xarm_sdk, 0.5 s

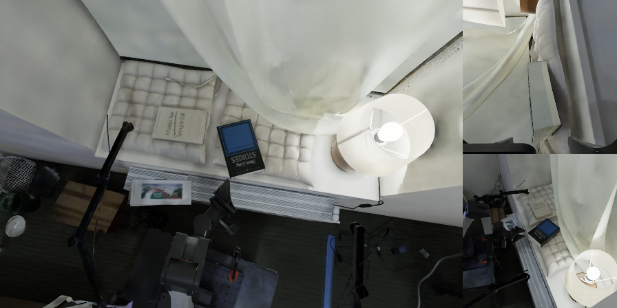R 463 14 97, 91 -37 -16, -14 7 -99, 73. Camera 364 -45 1046, 22 8 -97, 33 -95 0
arm.set_servo_cartesian([462.7, 14.2, 96.8, -99.1, 0.6, -112.2])
arm.set_gripper_position(840)

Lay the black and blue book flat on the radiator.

arm.set_servo_cartesian([457.8, 10.7, 80.9, -101.0, -1.0, -112.2])
